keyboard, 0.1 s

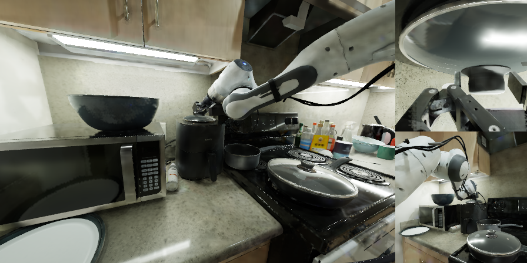R 11 45 719, -43 55 72, -85 2 -52, 61. Camera 331, 1 21 98, 100 -3 0

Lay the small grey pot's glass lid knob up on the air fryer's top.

> d7 r7 s9
